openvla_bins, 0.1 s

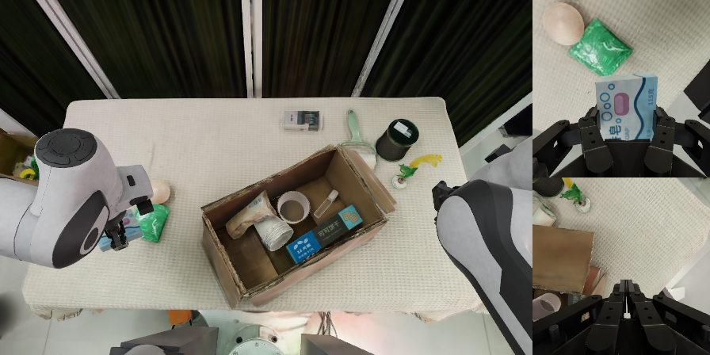R 340 82 630, -1 37 93, 64 71 -28, 1. L -320 109 706, -20 46 87, 45 83 -33, 52. Camera 869, 0 -36 -93

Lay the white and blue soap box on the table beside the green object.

128 128 128 128 128 128 1 110 134 138 129 131 127 36
